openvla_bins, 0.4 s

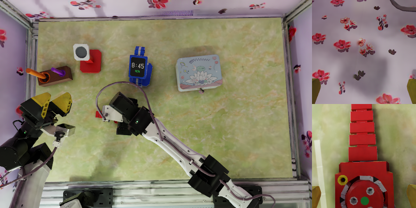R -143 50 826, -47 5 88, 9 -99 11, 93. L -278 -23 563, 65 -75 -11, 9 -7 99, 92. Camera 862, 0 -9 -100

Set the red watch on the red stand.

124 128 134 127 129 127 254 128 128 128 128 128 128 254
